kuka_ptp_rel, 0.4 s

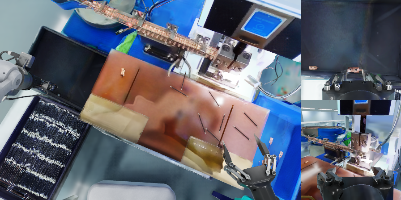R joints -98 64 73 134 37 -34 -26, 420 -332 164, 93 25 -26, 26 -96 2, 88. L joints -32 -58 115 -53 -114 35 14, 647 354 -135, 24 -7 -97, -33 -94 -2, 36. Camera 348 -90 771, 27 1 -96, 5 -100 0

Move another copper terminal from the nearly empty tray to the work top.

L: PTP_REL {A1 -14.50, A2 0.01, A3 2.28, A4 -10.60, A5 -12.83, A6 6.07, A7 -10.89}
L: GRIP(31.4)
